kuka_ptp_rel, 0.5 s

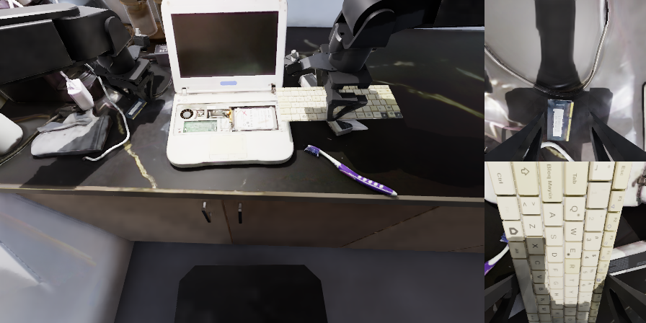R joints -95 35 111 -92 -78 34 66, 556 -151 83, 4 1 -100, 100 4 4, 90. L joints 77 -43 -94 78 88 19 -74, 632 283 25, 3 -1 -100, -28 -96 0, 48. Torso joints 60. Base. Camera 218 26 407, 50 0 -86, -1 -100 -1

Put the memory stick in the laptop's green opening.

R: GRIP(49.6)
L: PTP_REL {A1 0.62, A2 0.00, A3 -2.90, A4 -0.59, A5 2.19, A6 0.00, A7 1.92}
L: GRIP(47.9)
